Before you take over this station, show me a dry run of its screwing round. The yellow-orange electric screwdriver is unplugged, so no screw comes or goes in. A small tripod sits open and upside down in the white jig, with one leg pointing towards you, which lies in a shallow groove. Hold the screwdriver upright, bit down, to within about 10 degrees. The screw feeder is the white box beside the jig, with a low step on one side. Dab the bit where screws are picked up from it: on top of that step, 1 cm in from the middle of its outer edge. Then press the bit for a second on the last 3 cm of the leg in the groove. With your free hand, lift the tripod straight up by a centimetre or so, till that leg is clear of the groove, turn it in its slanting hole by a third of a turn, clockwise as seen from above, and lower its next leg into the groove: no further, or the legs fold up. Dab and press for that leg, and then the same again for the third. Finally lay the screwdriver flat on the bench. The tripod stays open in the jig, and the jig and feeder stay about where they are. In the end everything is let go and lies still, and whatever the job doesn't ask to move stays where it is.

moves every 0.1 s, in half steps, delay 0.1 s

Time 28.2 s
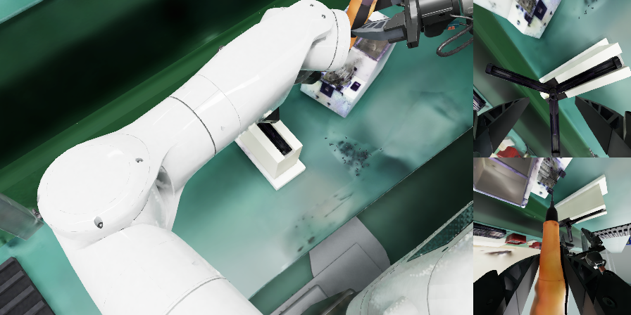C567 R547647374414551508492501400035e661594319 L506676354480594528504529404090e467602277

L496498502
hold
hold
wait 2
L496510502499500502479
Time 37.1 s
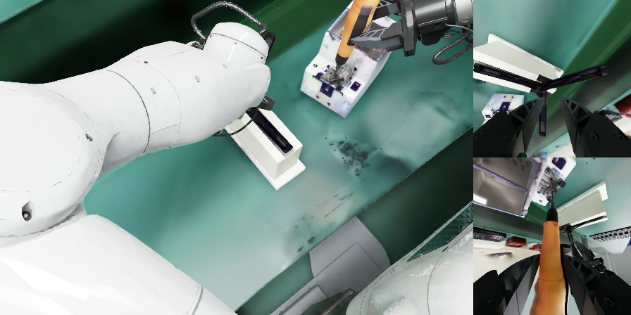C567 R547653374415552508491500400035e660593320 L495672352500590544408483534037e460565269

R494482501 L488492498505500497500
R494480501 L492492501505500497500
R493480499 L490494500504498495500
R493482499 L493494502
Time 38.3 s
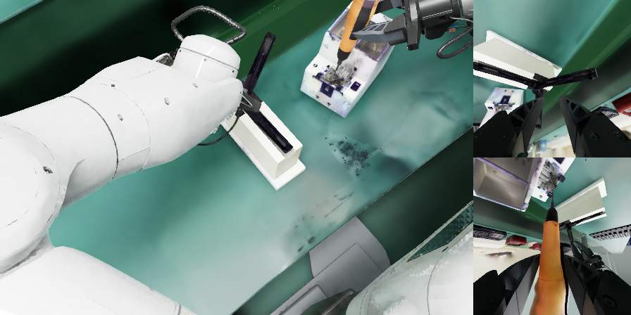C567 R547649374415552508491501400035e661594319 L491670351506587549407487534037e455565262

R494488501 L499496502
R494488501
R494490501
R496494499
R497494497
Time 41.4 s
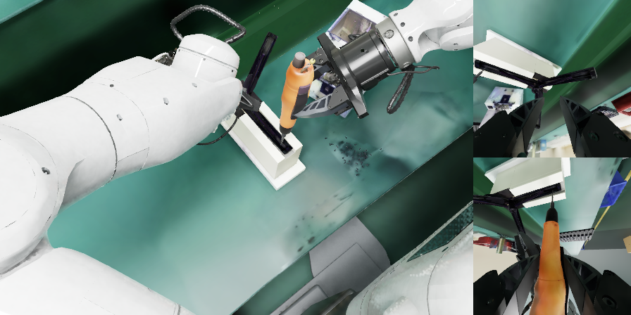C567 R519651334420553472534501406035e642584344 L491670351506587550407487533037e455565262

R503510500
R504510501
R504510501
R504508501
R504508501
R504508501
R504508501
R504508501
R504508501
R504506501
R504506501
R503502500
R503496500
R503488500
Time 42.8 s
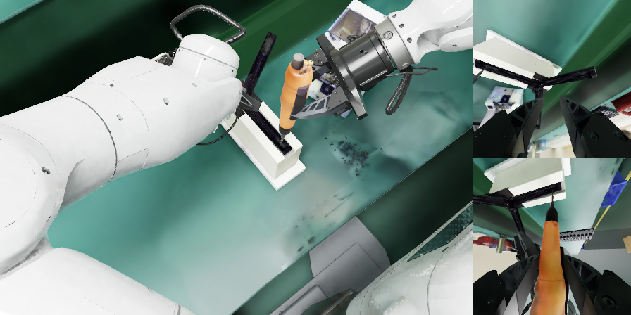C567 R518651334420552472534501406035e642584344 L491670351506587550407487533037e455565262

R501480498
R497470497
R494460495
R491458498
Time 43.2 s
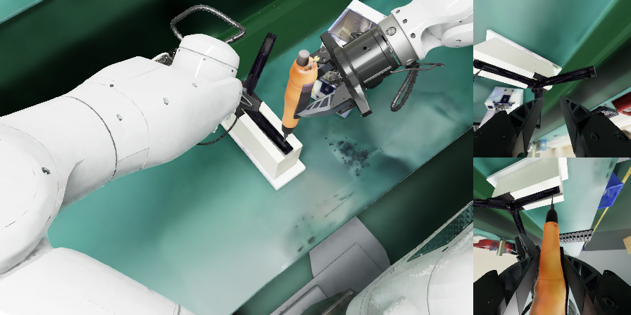C567 R520650334421555472533500406035e644584343 L491670351506587550407487533037e455565262

R491470498
R491480498
R493484496
R493484496
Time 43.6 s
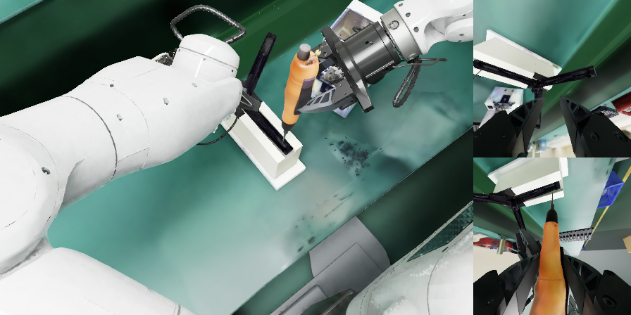C567 R520647334421555472533500406035e645584342 L491670351506587550407487533037e455565262

R494484498
R494484498
R496488499
R497492497
R498496499
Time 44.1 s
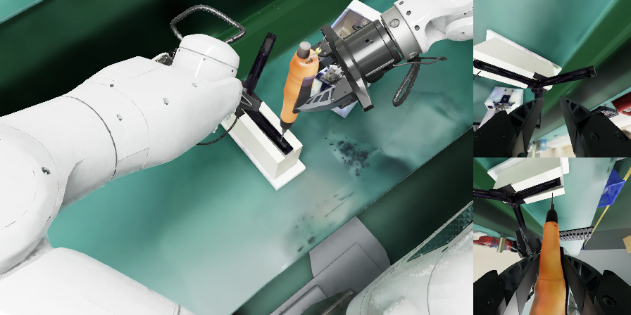C567 R519645334420554472534501406035e645584342 L491670351506587550407487533037e455565262

hold
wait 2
R505498519500504500490e508504494
R524500569503518500490e528518472
R556506628503536497490e551534444
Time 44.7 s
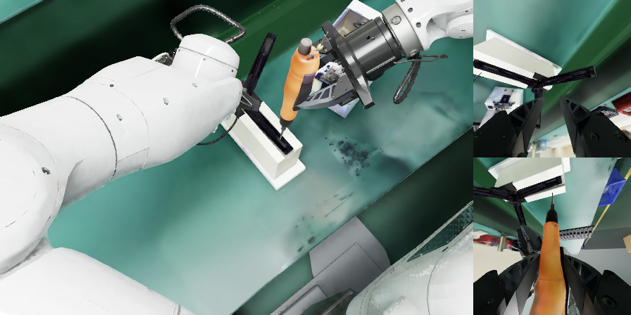C567 R520644337419553474532501405035e647586339 L491670351506587550407487533037e455565262

R592512663501548496490e563540420
R619516661499552494490e561540410
R621516633498546493490e548532415
R589512583498530496490e528518443
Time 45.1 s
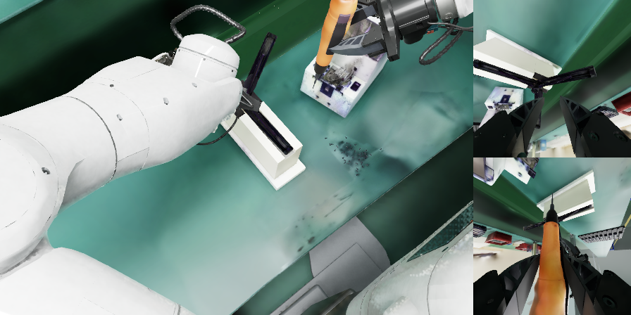C567 R536646363417555497505502400035e657592327 L491670351506587550407487533037e455565262

R542506534498514499490e512506476
R511504506
hold
hold
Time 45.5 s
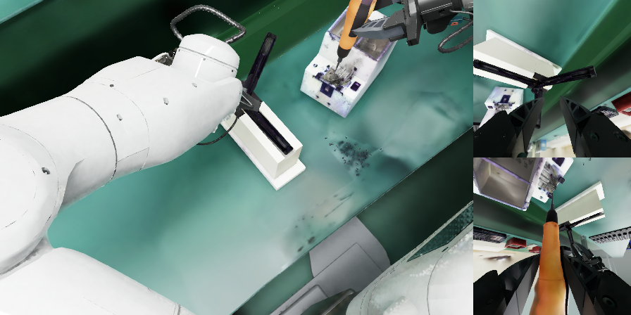C567 R547648374418557507492501400035e660594319 L491670351506587550407487533037e455565262

hold
L507506501496488499500
L516512503493476496500
L530516501493476496500
L527516502491478498500
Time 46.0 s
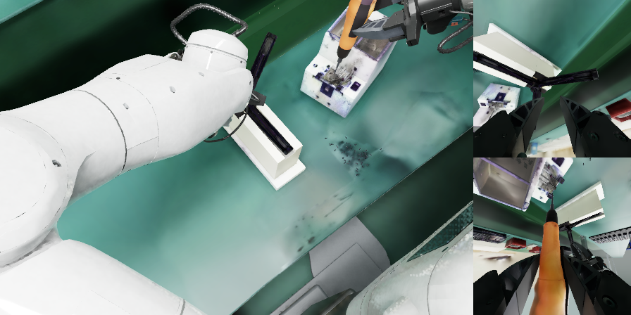C567 R547648373418557507491501400035e660594319 L492670352501588548403489522037e456567265

L524514502494480498500
L522512502496482499500
L520512501494484498500
L520510504494486498500
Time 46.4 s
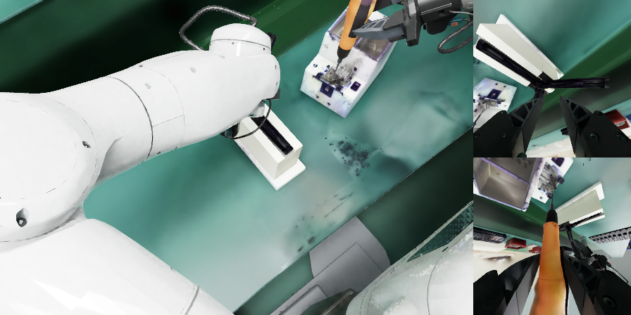C567 R547648373418557507491501400035e660594320 L496673352495590543401491507037e459569270

L516510503496486499500
L514508501498492499500
L513508500497492497500
L510508500497490497500
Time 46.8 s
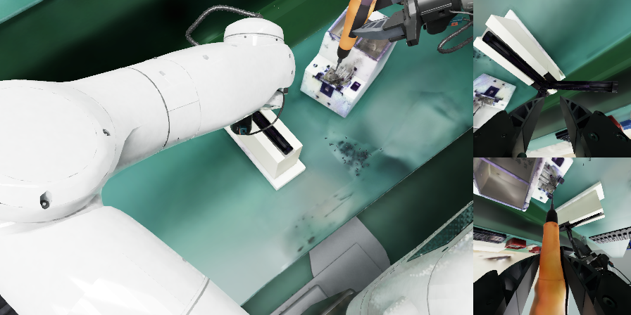C567 R547648373418557507491501400035e660594320 L498674353492591541400492499037e462571273

L514506501498490499500
L513508500496490499500
L514508501496490499500
L512508502496490499500
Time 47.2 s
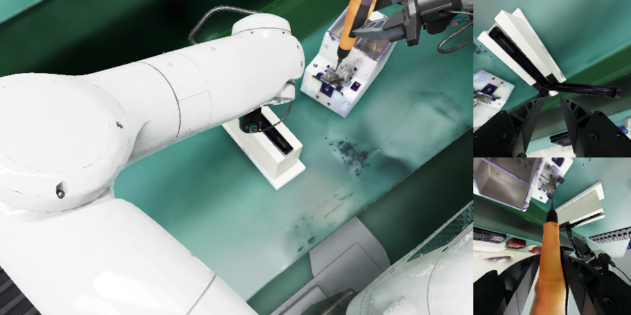C567 R547648373418557507491501400035e660594320 L499675353489592538401492491037e463572275

L511506499
L510506500498494499500
L512506502498492499500
L514508501498490499500
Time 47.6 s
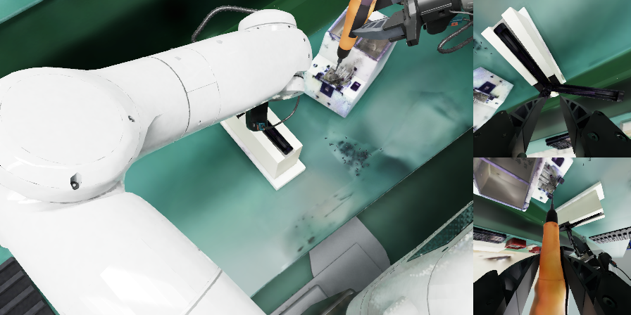C567 R547648373418557507491501400035e660594320 L501675353488593536401493485037e465573277

L513508500496490499500
L513508500496492499500
L512506502498494499500
L508504499504458485500
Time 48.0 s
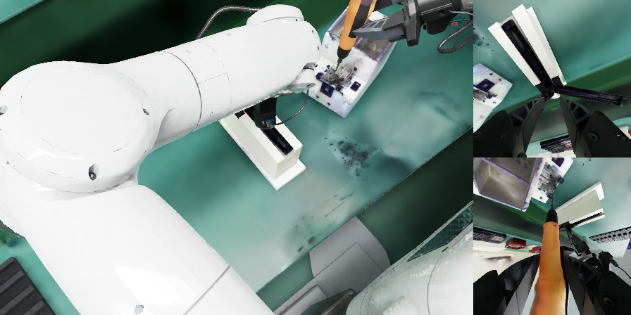C567 R547648373418557507491501400035e660594320 L502676353486593533403493478037e467575279

L506504499510420472500
L505506497512410466500
L505508494512410466500
L505508494512412466500
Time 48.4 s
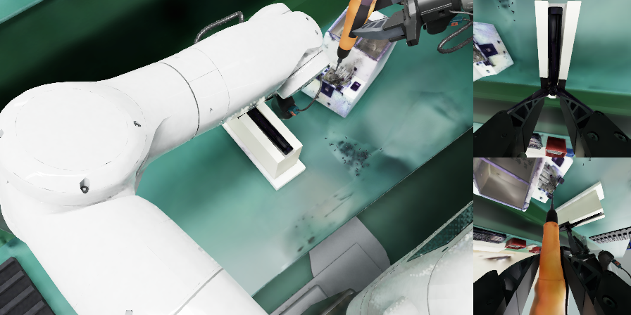C567 R547648373418557507491501400035e660594320 L503676354485593533430513430037e465581278

L505508494512412466500
L505508494512410466500
L508506496513410465500
L508508496506450479500
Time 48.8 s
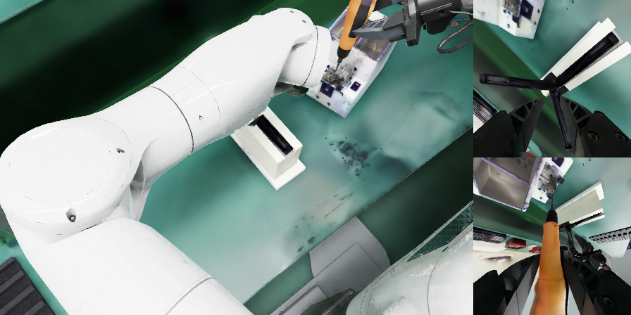C567 R547648373418557507491501400035e660594320 L502676354484593533494533406037e463591275

L507510495501490493500
L503504500
hold
hold
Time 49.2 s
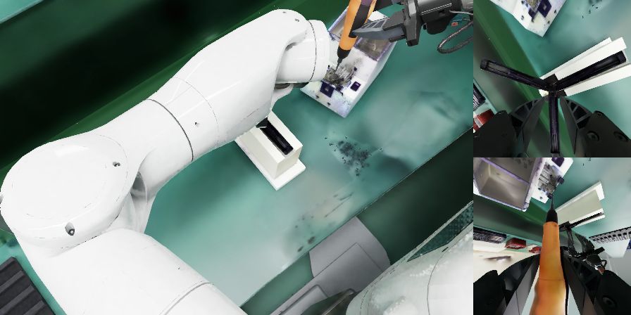C567 R547648373418557507491501400035e660594320 L503677353486593533509534406037e462596274

hold
L500510503
L498518506
L498524506
L499522504
L500516503
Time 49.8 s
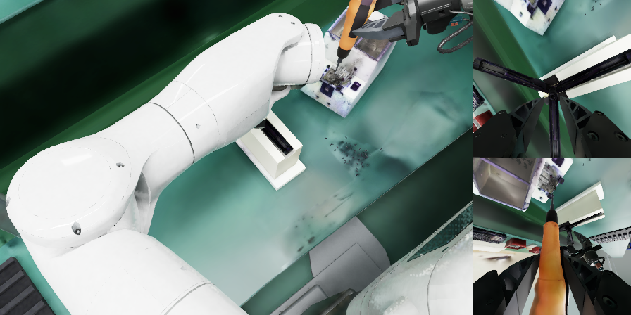C567 R547648373418557507491501400035e660594320 L502679354486593533509534407037e463598274

L502514504
L501514506
L500512503
L500512503
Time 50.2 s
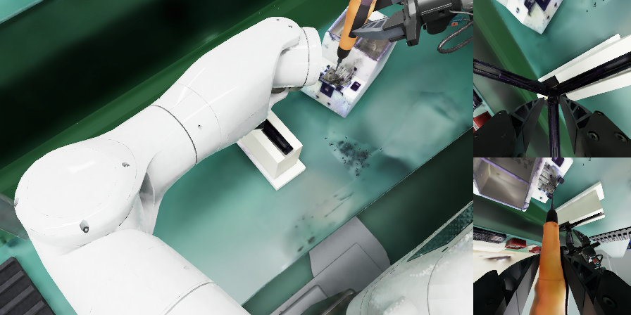C567 R547648373418557507491501400035e660594320 L502683355486593533509534406037e464600274

L500512503
L500512503
L500508503
L502506501500500503493
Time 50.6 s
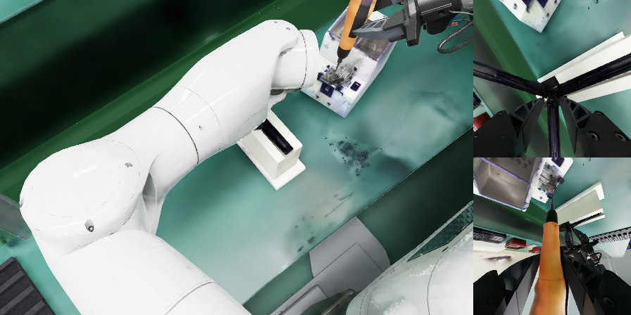C567 R547648373418557507491501400035e660594320 L502685356486593533509534406037e464601274

L502506501500500503493
L502506501500502500466
L502502501500500500469
L500502500500500500484
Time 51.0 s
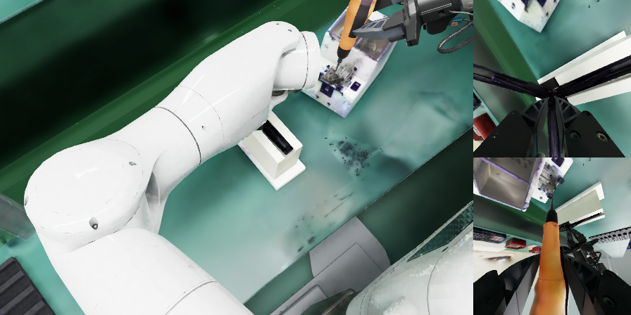C567 R547648373418557507491501400035e660594320 L502685356485593533508534406015e465601275

L500500500500500500488
L500500500500500500488
L500500500500500500488
L501492498496500505490
L504484498492502509490
L504478498493502512490
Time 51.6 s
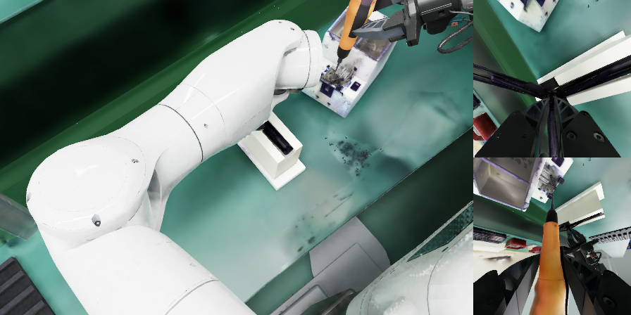C567 R547648373418557507491501400035e660594320 L502685356484594531508533406013e466600276

L504476501493502512490e518480522
L503482503488540518490
L503490505483576525490
L493492502482586529490
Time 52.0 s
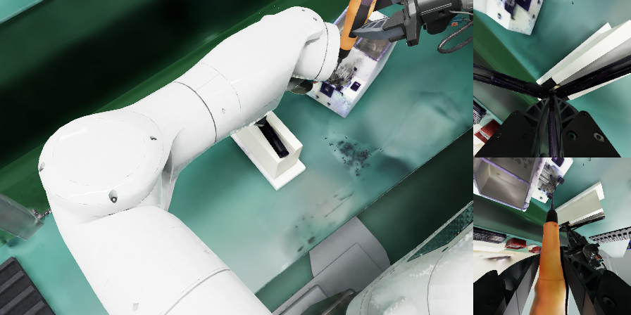C567 R547648373418557507491501400035e660594320 L504682355480594527484524404013e469594280

L495492503482586529490
L495492503483586527490
L495492503483586527490
L493494505483586527490
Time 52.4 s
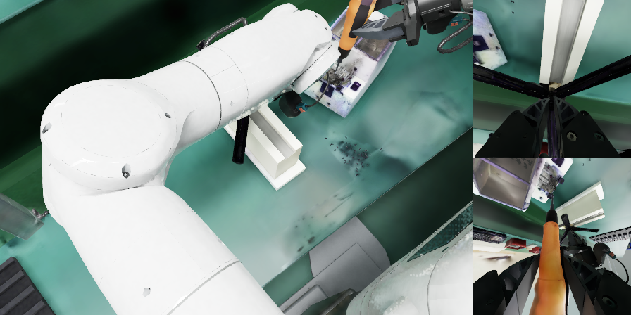C567 R547648373418557507491501400035e660594320 L503682355480594527426503433013e471585283

L496494505483586527490
L496492505482586529490
L496492505482586529490
L496492505483586527490
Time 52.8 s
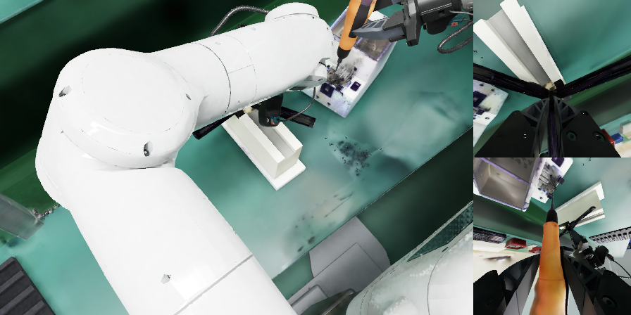C567 R547648373418557507491501400035e660594320 L503682355479594527402480493013e474578285

L496494505481586526490
L497494503490548515490
L499494504499510504490
L500496503
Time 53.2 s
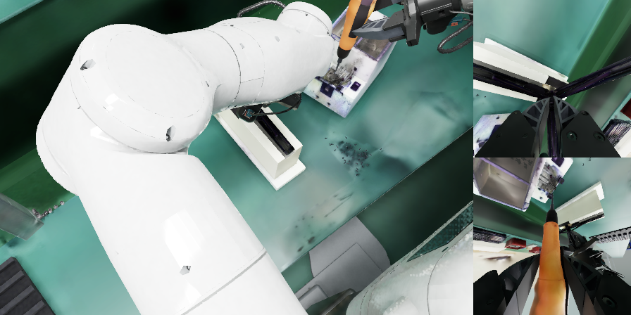C567 R547648373418557507491501400035e660594320 L503682355479594527413469539013e477573287

L497496503
L497496503
L497496503
L499498502
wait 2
L500506500
L501512498499498502490
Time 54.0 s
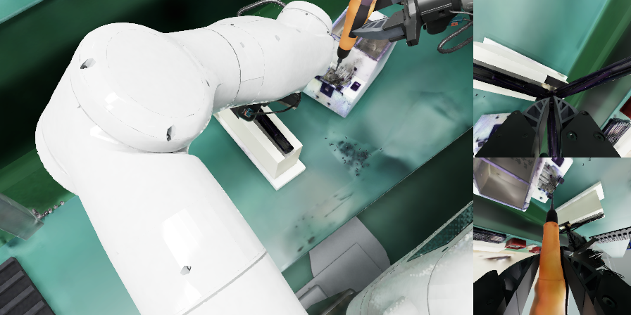C567 R547648373418557507491501400035e660594320 L503681356479594528413469539013e477573287

L501516498
L500516500497498503490
L497514500e520496511
L500514500e518492510
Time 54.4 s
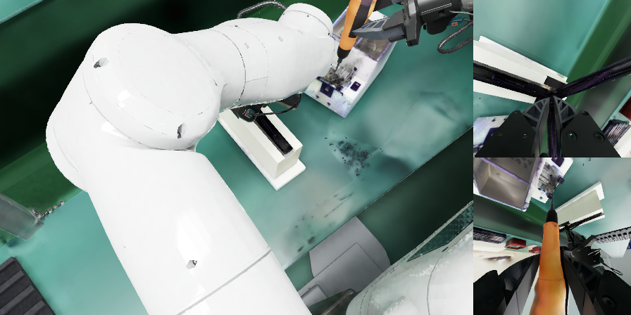C567 R547648373418557507491501400035e660594320 L502684356477594527413468538013e479574288

L499506502500500500526
L499502502500500500526
L500500500500500500520
hold
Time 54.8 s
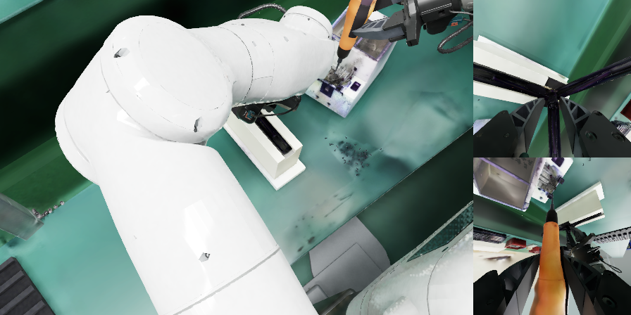C567 R547648373418557507491501400035e660594320 L502685356477594527413468538036e481573289

hold
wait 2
R500508500 L501492496
R500516500 L502484494
R502522501 L504478495
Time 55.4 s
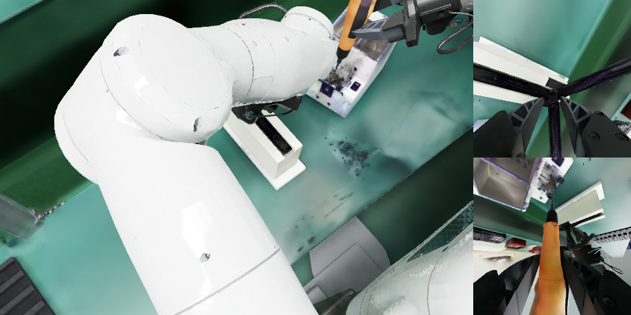C567 R547649373418557507491501400035e660594320 L503684356477594526414468538038e481572289

R502524501 L502476494
R503522500 L499476494501500498500
R501520498 L497476495503500497500e496468489
R500518500 L491478495505500494500e487468484
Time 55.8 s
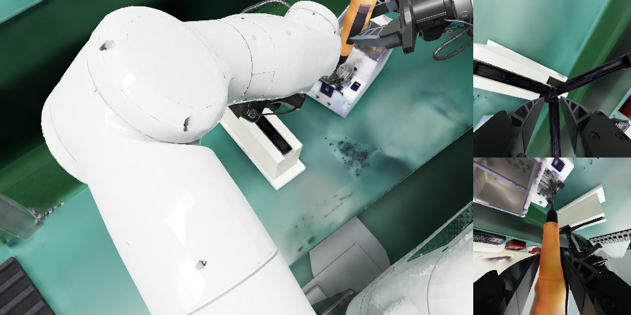C567 R547652373418557507491500400035e660594321 L504681354477594527414468539038e480570288

R500516500 L485478496506500492500
R502510501 L480482496509498489500
R506510502 L480486496510498488500
R506510502 L478486495509500486500
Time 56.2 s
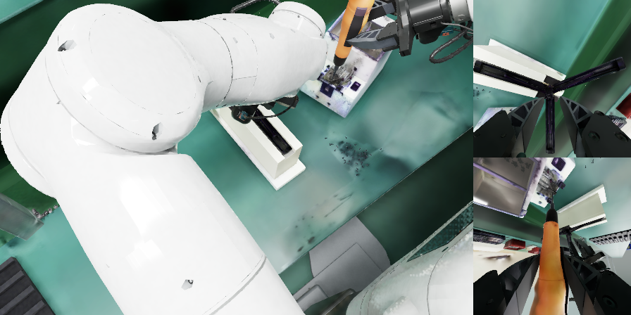C567 R546654373417556507492501400035e659593322 L502676354484593532411472537038e475565283

R506510502 L477488494509500486500
R507510501 L475486495510498488500
R507510501 L478488495509498489500
R507510501 L484492497505500494500
